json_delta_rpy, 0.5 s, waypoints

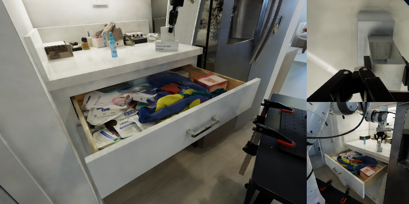R 732 -192 112, 17 8 -98, -37 93 1, 38. Camera 249 602 194, 54 -67 -51, -79 -61 -5

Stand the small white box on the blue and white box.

{"arm": {"position": {"x": 8.8, "y": -1.8, "z": -5.3}, "rotation": {"roll": 0.0, "pitch": -1.0, "yaw": 0.0}}}
